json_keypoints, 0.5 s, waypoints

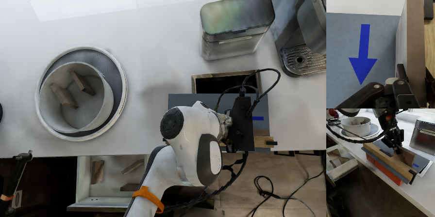R 517 -314 169, 5 -57 -82, -100 -8 0, 17. Camera 456 -173 881, 17 17 -97, 9 -98 -16
{"arm": {"points": [511.2, -244.9, 266.6, 535.3, -312.4, 168.6, 498.2, -315.3, 168.6]}}

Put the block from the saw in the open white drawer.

{"arm": {"points": [504.9, -40.7, 267.6, 519.2, -109.2, 169.6, 499.2, -110.6, 169.7]}}
